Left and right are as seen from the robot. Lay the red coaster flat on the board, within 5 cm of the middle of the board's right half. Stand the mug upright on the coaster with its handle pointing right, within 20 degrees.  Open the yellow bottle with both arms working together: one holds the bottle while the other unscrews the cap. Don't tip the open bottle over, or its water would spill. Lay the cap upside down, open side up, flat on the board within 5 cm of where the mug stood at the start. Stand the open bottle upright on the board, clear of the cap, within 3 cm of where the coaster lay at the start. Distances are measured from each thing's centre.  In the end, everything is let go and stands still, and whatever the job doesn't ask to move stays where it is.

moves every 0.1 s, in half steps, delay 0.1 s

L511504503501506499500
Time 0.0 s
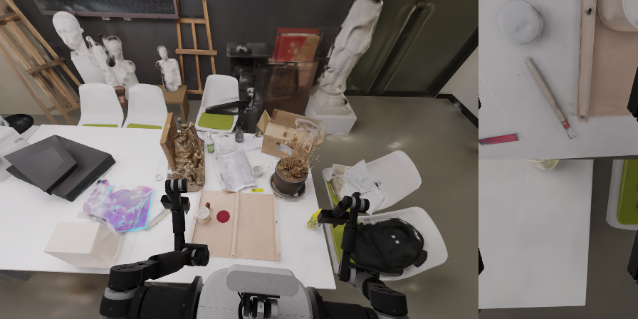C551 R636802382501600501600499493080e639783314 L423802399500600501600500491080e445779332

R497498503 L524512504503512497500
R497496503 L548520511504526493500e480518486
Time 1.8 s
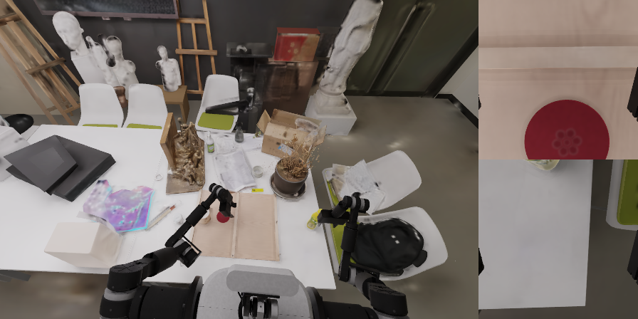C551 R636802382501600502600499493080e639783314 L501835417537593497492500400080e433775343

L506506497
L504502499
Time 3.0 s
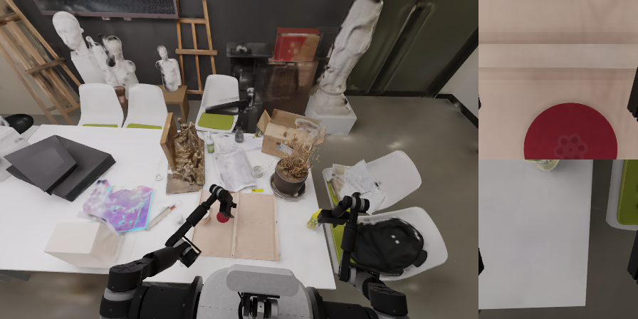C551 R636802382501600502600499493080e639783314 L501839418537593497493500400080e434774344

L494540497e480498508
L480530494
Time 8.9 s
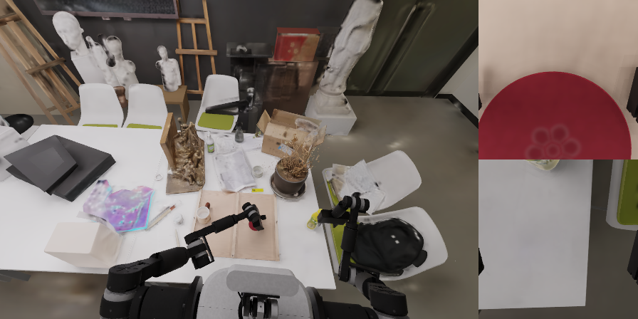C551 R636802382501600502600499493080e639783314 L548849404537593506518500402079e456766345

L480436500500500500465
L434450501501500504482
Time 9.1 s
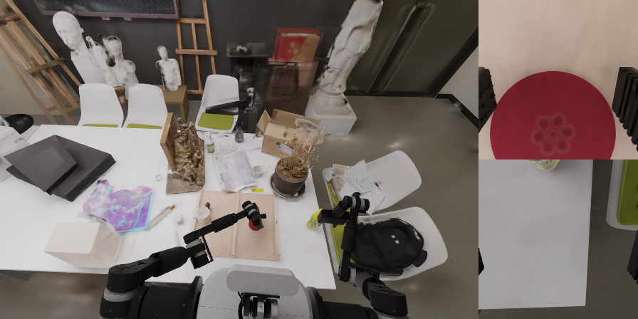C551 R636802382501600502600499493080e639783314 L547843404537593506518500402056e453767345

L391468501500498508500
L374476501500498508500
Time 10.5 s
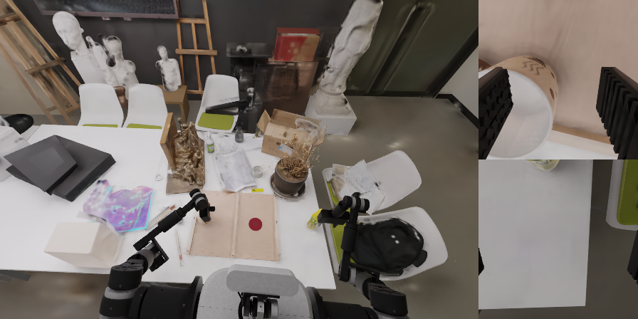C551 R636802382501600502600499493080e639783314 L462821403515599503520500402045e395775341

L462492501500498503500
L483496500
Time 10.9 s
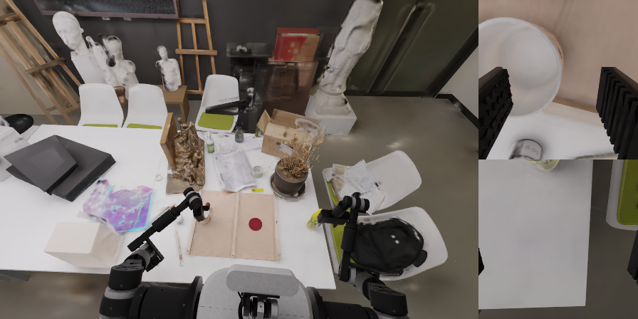C551 R636802382501600502600499493080e639783314 L455819403514599503520501402045e390774340

hold
R499492501 L501508499
R500484503 L501518499500498500500
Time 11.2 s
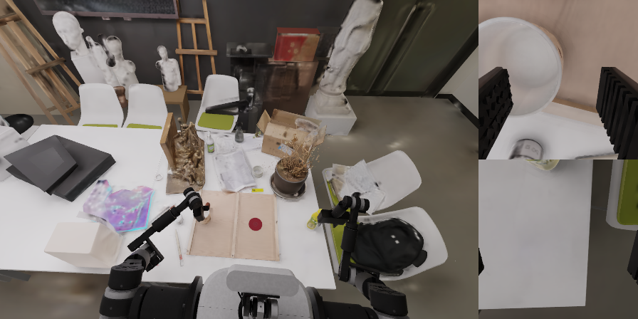C551 R636801382501600502600499493080e639782315 L455820403514599503520500402045e390774340

R500468517500504500480 L501538496499494501500
R500456525500510500480 L501554493499492501500
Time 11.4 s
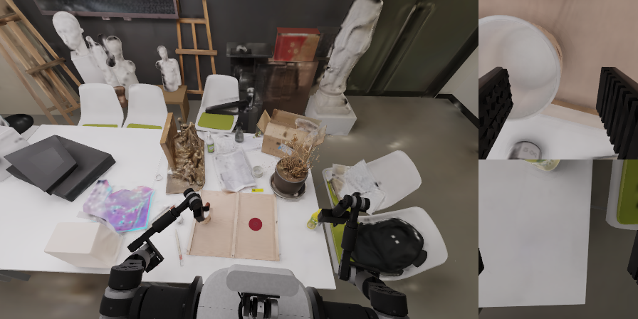C551 R636799383501600501600499493074e640781316 L455822403513599503521500402045e390775339

R499452549501524501493 L501558493
R500452571500536500500 L500556494
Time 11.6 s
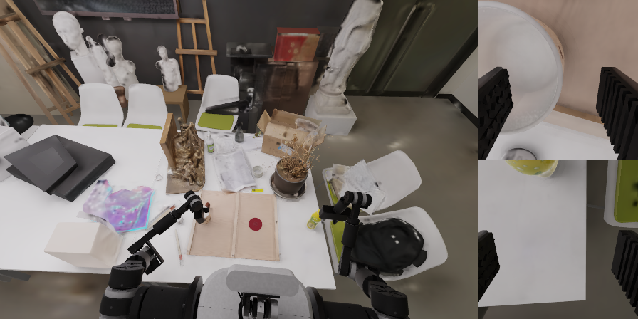C551 R637795386502600501599499486062e639778321 L455828403513599504524500403045e390776337

R496458569499534501500e480450562 L500542497
R494466562500530503500e482456552 L500528497
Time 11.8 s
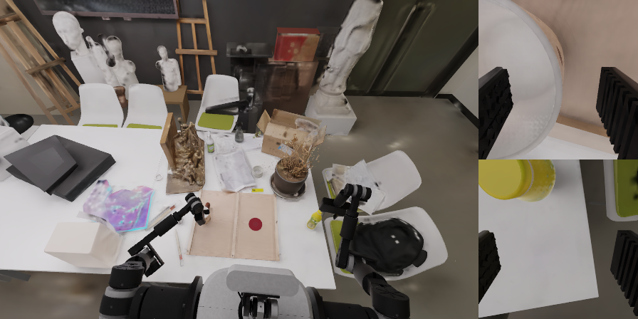C551 R637790393501600500596499472061e636773328 L454833402513599504525500403045e391778335

R499478541501520501500 L500512497500500500460
R496486524501512501500 L501504499500500500460
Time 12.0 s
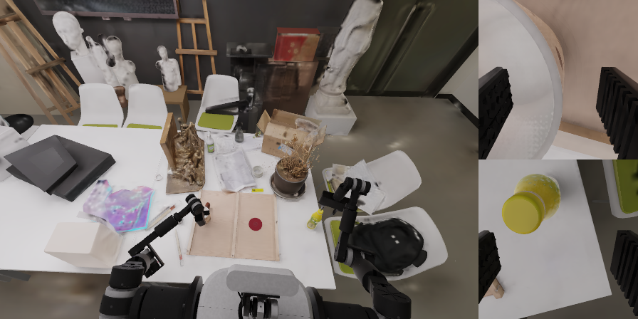C551 R637786400501600501592499461061e635769333 L454836402513599503525500403028e391778334

R497494511500506500500 L501500499500500500472
R497498503 L500500500500500500491
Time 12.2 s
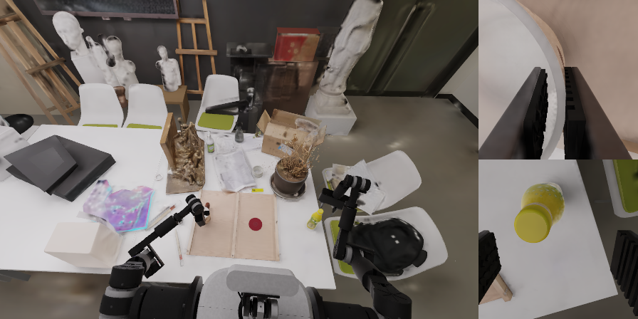C551 R637786401501600500591499459061e634768334 L454836402513599503525500403007e391778334

L500500500500502500495
L500500500500500500495
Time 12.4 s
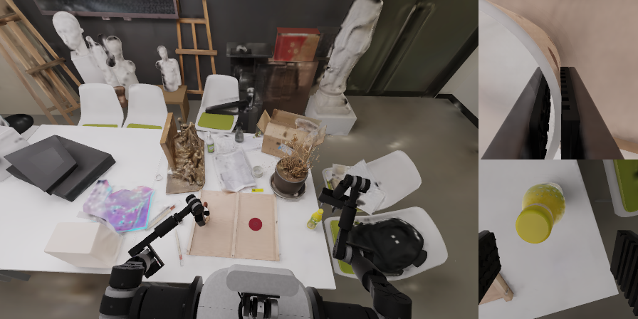C551 R637786401501600500591499459061e634768334 L454836402513599503525500403005e391778334

L501492499500500500495
L500484500
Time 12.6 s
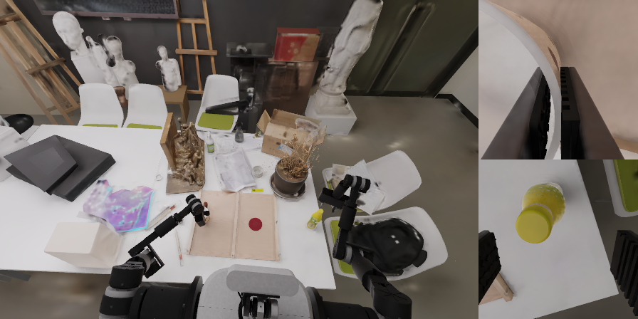C551 R637786401501600500591499459061e634768334 L454836402513599503525500403005e391778334

L501470501
L501458501
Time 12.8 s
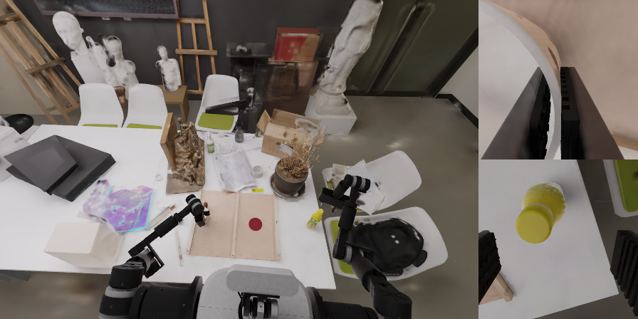C551 R637786401501600500591499459061e634768334 L455834401512599503524500403005e391778335

L500466503
L500476503e507500501
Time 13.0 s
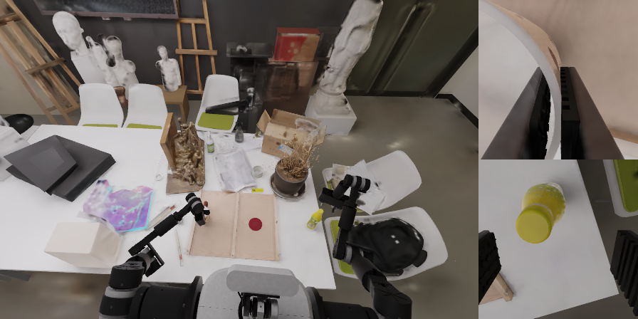C551 R637786401501600500591499459061e634768334 L455830401513599503524500403005e391777336

L500488503e507504499
L504498501
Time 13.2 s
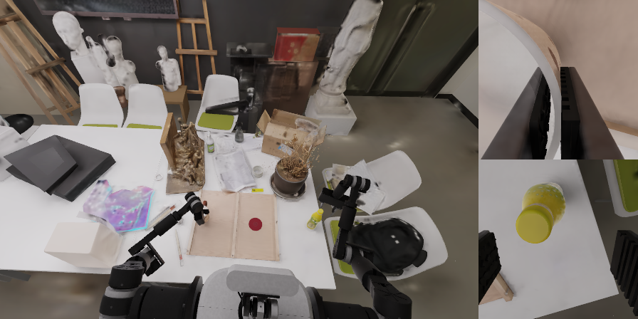C551 R637786401501600500591499459061e634768334 L454828401512599502524499403005e391777336

hold
hold
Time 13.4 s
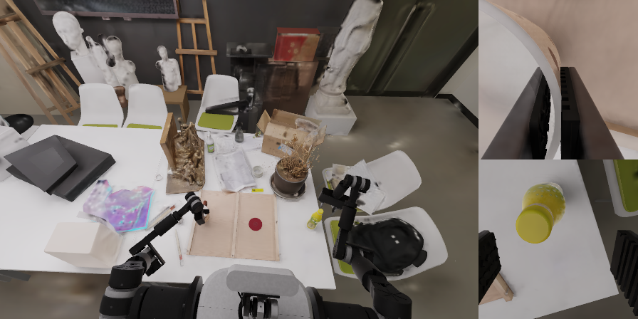C551 R637786401501600500591499459061e634768334 L455828401512599502524499403005e391777336

hold
R496508501500500500489 L508492500
R490518504499500501489 L517486500500504500495
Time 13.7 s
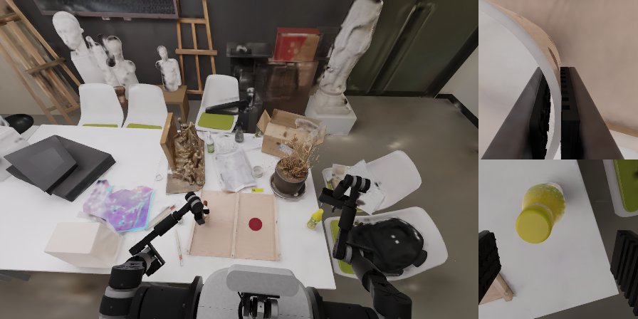C551 R637786401501600500591500459057e633768334 L455828401512599502524499403005e392777336

R480536506 L547488501500524500495
R472550506 L571492500500542500495
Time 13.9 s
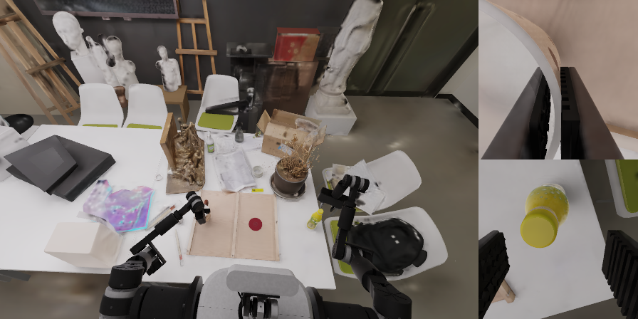C551 R636788402500600500591500458051e632768334 L457826402512599502520500402005e393777338

R479550501 L599494500501558499495
R490546499 L616496500501570499495
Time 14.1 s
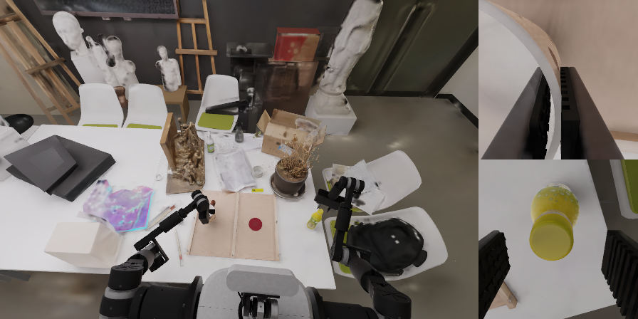C551 R633794403500600500591500458051e630770333 L466826401513599500501500400005e398774342

R497538497 L624494500500574500495
R497530497 L626494501500574500495e610468545
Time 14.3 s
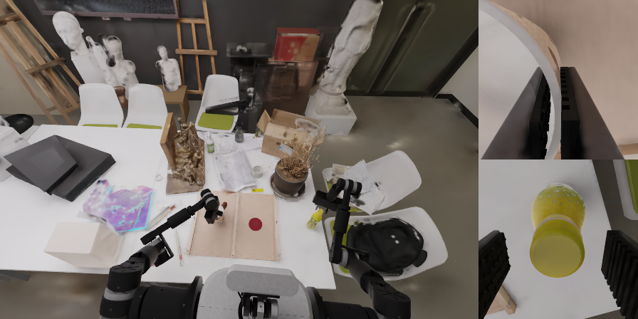C551 R632798403500600500591500458051e629772331 L478826401512599496473499404005e406771348

R499514499500500500460 L627494500500574500495e623470532
R499504499500500500460 L632494496501574499495
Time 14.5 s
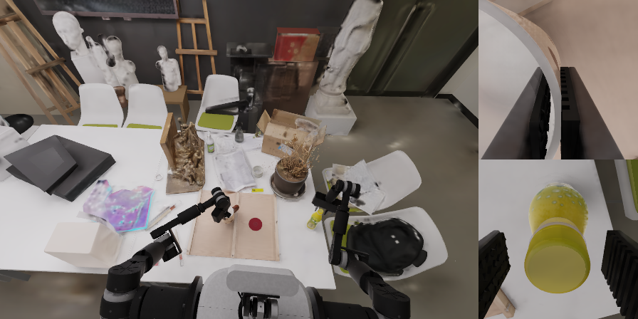C551 R632801403500600500591500458042e629773330 L491827401510599492446499416005e417767353

R500500500500500500466 L632492496501574499495
R500500500500500500470 L627492497500574500495
